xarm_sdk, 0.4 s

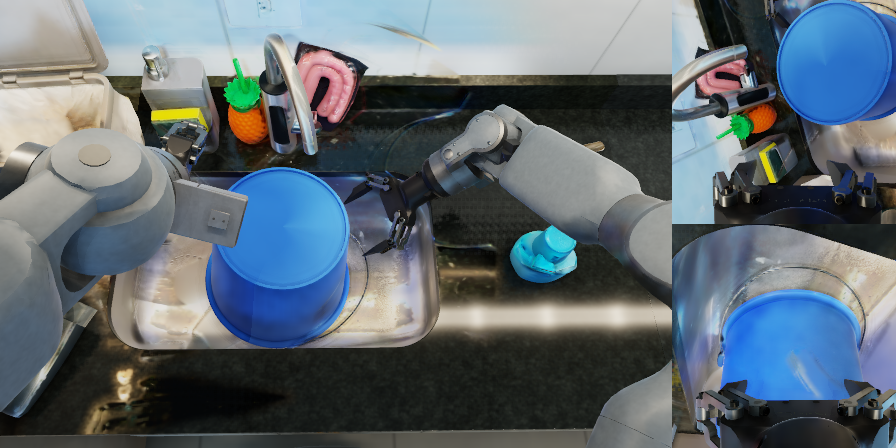R 520 -59 163, -20 73 -66, -96 -29 -3, 102. L 478 154 445, 56 5 -83, -80 29 -52, 77. Camera 153 -15 1019, 40 -1 -92, -1 -100 1
right.set_servo_cartesian([519.7, -58.8, 162.6, -177.8, 48.9, -71.3])
right.set_gripper_position(838)
left.set_servo_cartesian([477.6, 153.7, 445.5, -147.7, 11.4, -102.6])
left.set_gripper_position(635)

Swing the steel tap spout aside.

right.set_servo_cartesian([517.7, -58.5, 162.1, -178.1, 49.0, -71.4])
right.set_gripper_position(849)
left.set_servo_cartesian([488.6, 119.5, 449.9, -150.7, 23.2, -116.3])
left.set_gripper_position(604)
